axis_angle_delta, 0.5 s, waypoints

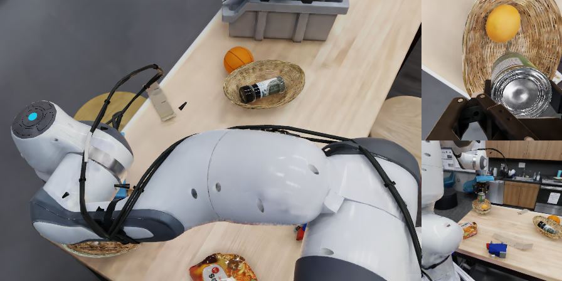R 562 224 146, -1 1 -100, -80 60 2, 68. Camera 148 269 997, 36 -35 -87, -70 -72 0

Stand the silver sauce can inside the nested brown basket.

position: 0.7 0.5 -4.3; rotation: -0.61 -0.72 -0.33 0.7; gripper: 2.8
